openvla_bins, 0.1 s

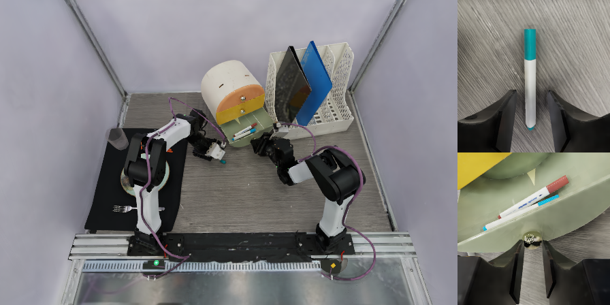R 114 -48 1058, -42 -63 65, 85 -1 53, 22. L -77 11 1082, 54 52 67, -49 83 -25, 37. Camera 963, -3 -50 -87

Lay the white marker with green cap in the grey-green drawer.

128 128 128 128 128 128 0 128 128 128 128 128 128 97
